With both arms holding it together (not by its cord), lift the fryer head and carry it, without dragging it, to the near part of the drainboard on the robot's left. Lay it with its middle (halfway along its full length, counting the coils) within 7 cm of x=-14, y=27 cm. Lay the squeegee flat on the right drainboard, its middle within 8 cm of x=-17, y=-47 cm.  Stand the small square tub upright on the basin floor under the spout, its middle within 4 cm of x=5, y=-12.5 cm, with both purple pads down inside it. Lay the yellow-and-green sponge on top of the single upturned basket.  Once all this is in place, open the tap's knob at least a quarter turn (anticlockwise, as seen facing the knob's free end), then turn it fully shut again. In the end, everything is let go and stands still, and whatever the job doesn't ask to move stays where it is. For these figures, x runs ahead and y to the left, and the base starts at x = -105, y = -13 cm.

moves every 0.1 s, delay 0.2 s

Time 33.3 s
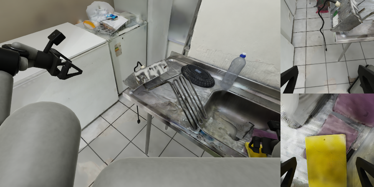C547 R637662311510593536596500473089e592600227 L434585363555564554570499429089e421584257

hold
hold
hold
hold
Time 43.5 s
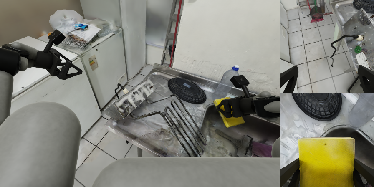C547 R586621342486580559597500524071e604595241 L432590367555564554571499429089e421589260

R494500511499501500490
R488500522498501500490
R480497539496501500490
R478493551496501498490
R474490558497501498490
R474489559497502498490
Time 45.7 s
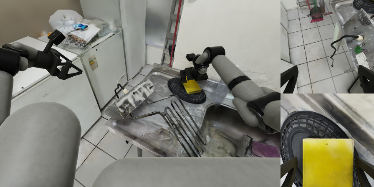C547 R565635399492590542598500520086e578576301 L432590367555564554571499429089e421589260

R498499500
hold
hold
R499492500505500501500
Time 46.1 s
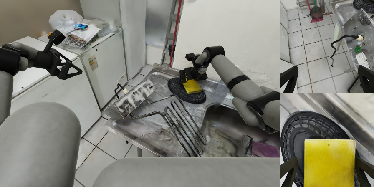C547 R564635399491590542598500520086e579576301 L432590367555564554571499429089e421589260

R499485501509500502500
R503483499512501502500
R511485497513503502500
R509489478509502501500
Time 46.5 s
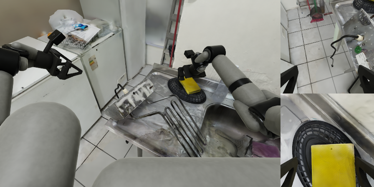C547 R561628401488584553597500522086e581581296 L432590367555564554571499429089e421589260

R507490462505502501500e507539461
R507494447e500544456
R505499438
R506503435498499500500
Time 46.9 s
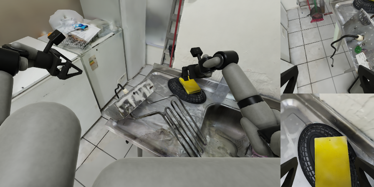C547 R563620389487577563598499520086e586593283 L432590367555564554571499429089e421589260

R516504437499497499500
R532512443498494497464
R536519446497490499464e546487440
R547525455498488498478e552470440
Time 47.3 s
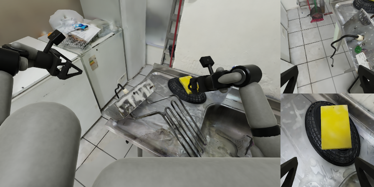C547 R566619365482576562596500527072e592600263 L432590367555564554571499429089e421589260

R548529461498486497500
R548531463496484497500
R549532463496485498500
R550534464496485498500
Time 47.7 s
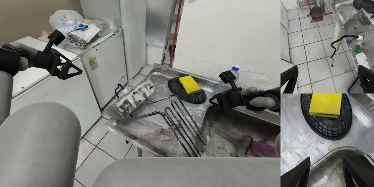C547 R585627351471576559589500545049e608590242 L432590367555564554571499429089e421589260

R548535464496485499500
R543539469495487497500
R539542475494489496500
R525544485493492495500
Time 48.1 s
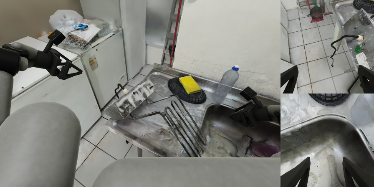C547 R606639339462578550578498562049e613583231 L433590367555564554571499429089e421589260

R518544492492495493500e505498517
R509539503493497492500e506497526
R508532513495499492500
R508526514496500492500
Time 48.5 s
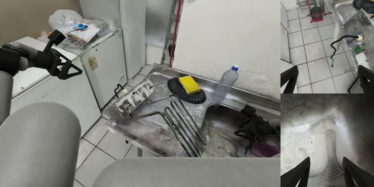C547 R612660333463586535572503569049e615580236 L432590367555564554571499429089e421589260

R509518515498500492500
R508503515501501495500
R504496509
R503497503
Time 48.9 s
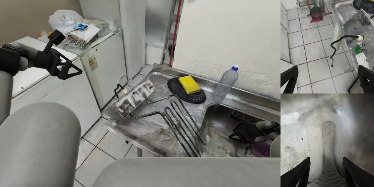C547 R614670336470591529571501570049e616580245 L432590367555564554571499429089e421589260

R503498502
R503498502
R503498502
R502498502
R502498501
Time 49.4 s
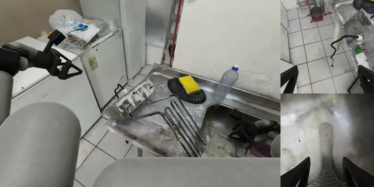C547 R614670336471591530571500570049e615580245 L432590367555564554571499429089e421589260

R502498501
hold
hold
hold
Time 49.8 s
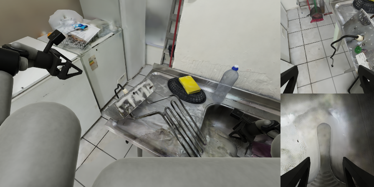C547 R614669337471591531572499570049e615580246 L432590367555564554571499429089e421589260

R500503500499499500500
R499506500499498500500
R497507500500497500500
R495506499500496501500
R495506499499497501500
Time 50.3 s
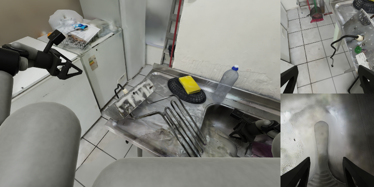C547 R615671338472591531571498570049e615581247 L432590367555564554571499429089e421589260

R496506499499497501500
R495507500499496501500
R496505499499497500500
R496504500
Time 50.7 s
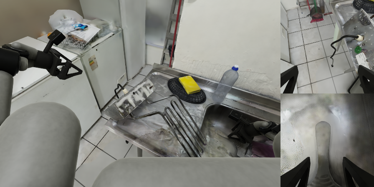C547 R615674337471591529569499572049e614582248 L432590367555564554571499429089e421589260

R497505500
R496507499
R496508498
R496508499
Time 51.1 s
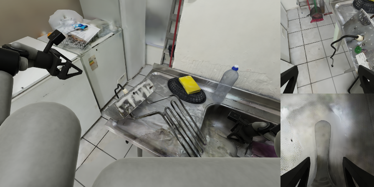C547 R615676337471591529569499573049e613583249 L432590367555564554571499429089e421589260

R497507500
R497504500
R496503499
R496503499
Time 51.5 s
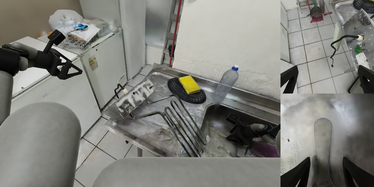C547 R615679338471591529569499572049e612585249 L432590367555564554571499429089e421589260

R496504498
R496504498
R496504499
R496504499
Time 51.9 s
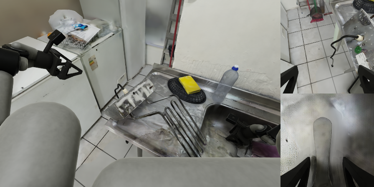C547 R615680338471591529569498572049e611586250 L432590367555564554571499429089e421589260

R495504498
R500500500500500500500
hold
hold
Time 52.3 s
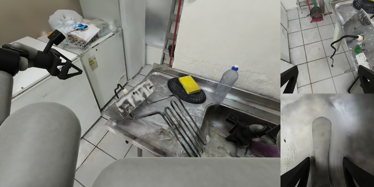C547 R615680338471591529569499573049e611586250 L433590367555564554571499429089e421589260

R498501499
R498501499500499500460
R499500500500500500460
R500500500500500500465
R500499500500500500475
R500500499500500500475
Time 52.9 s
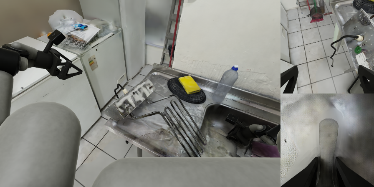C547 R615680338471591529569499573026e611586250 L432590367555564554571499429089e421589260

R500500500500500500475
R500486500
R500473499
R501454498503499502490
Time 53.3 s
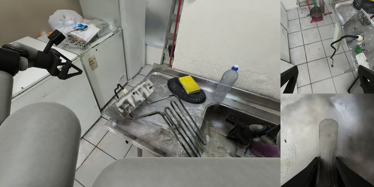C547 R615680337471591529569500572026e612584249 L432590367555564554571499429089e421589260

R503445494505499504490
R501446485506498507490
R493453476506498510490
R485459466506498513490
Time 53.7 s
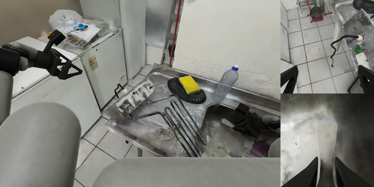C547 R617654341467585540570494571025e615579239 L432590367555564554571499429089e421589260

R483459464507500515490e468532446
R485456465508502514490e461534452
R487449469510503513490
R486448469511502512490
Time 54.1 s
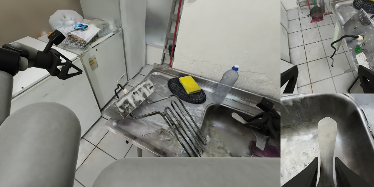C547 R613634329453572550571497571025e607585220 L432590367555564554571499429089e421589260

R485452467511502513490e456524472
R484452466511502513490e451527480
R486448469511503513490
R487446472512502511490
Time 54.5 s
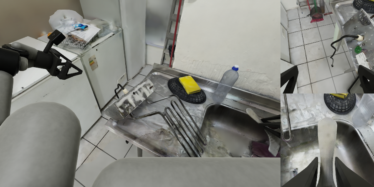C547 R608613316444554562574499567025e591594208 L432590367555564554571499429089e421589260

R486451472511501511490e464515497
R489464477508501509490e470514501
R492471485507501507490
R492483493503499503490
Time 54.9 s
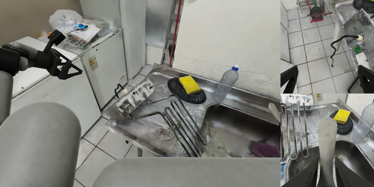C547 R604594306441535572577500564025e578599204 L433590367555564554571499429089e421589260

R495493497
R496498500
R496497500
R496497500
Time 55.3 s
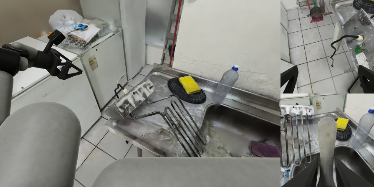C547 R603590304440532574578500563025e574601205 L432590367555564554571499429089e421589260

R496497500
R497498500
R498498500
hold
hold
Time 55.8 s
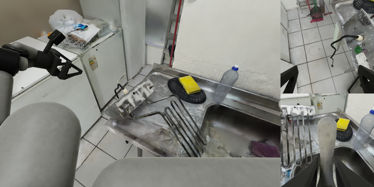C547 R602590304439532573577500564025e574601204 L432590367555564554571499429089e421589261

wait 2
B501498494
B500496489
B500493484
B499492482
B499490481
B499490481
B499490481
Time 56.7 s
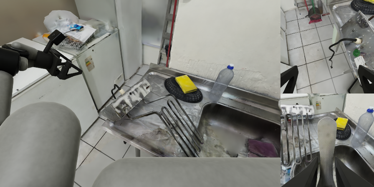C546 R602586305440532574578500563025e572597206 L433586371556564553569499428089e420585265

B499490481
B499490481
B498490481
B498491481
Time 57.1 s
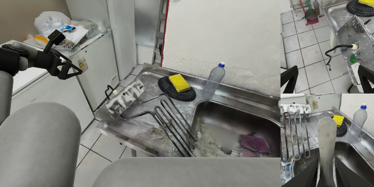C546 R610583304440532573577500563025e581595204 L441583368556564553570499428089e428582262

B498491481
B499491481
B499490481
B499490481
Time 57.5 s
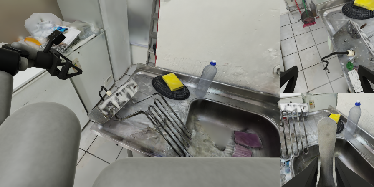C546 R605583304440532573577500564025e577595205 L436584368555564553570499429089e424583262

B499490481
B499490481
B499490481
B499490481
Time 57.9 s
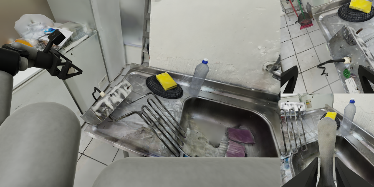C546 R610584305440532574578500563025e580596206 L441584370556564553570499428089e428583264

B499490481
B499491481
B499491481
B499491481
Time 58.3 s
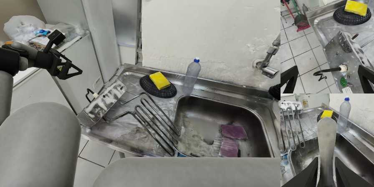C547 R606586304440532573577500563025e577597204 L437586369556564553570499428089e424585262

B499490481
B499490481
B499490481
B499490481
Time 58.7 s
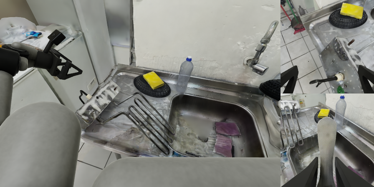C546 R604585303439532573577500564025e576596204 L434585366555564554571499429089e422584259

B499490481
B499490481
B499491481
B499491481
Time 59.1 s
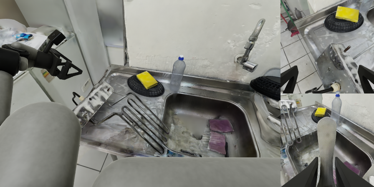C546 R606585303440532573577500563025e576596204 L437585368556564553570499428089e423584262

B499491481
B498491481
B498490481
B498490481
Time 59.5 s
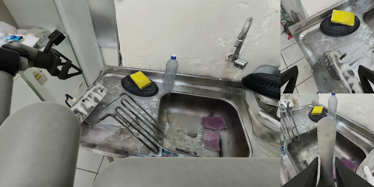C546 R606584302440532573577500564025e577595202 L437584366556564553570499428089e424583260

B498490481
B498491481
B498491481
B498491481
